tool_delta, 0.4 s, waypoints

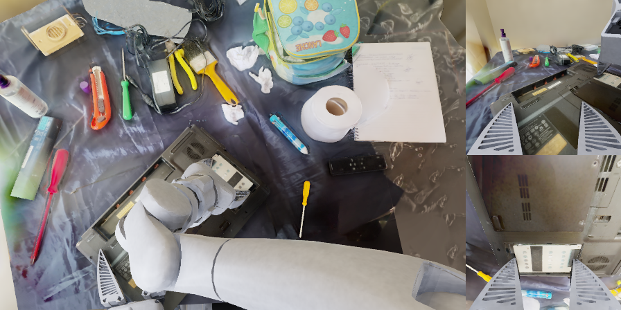R 18 736 158, 31 88 36, -76 0 65, 100. L -173 724 6, -17 43 89, 98 0 19, 118. Camera 781, 4 96 28, 100 -4 0

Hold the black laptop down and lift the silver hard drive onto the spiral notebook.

R477496470500500501488 L494500500500499500500
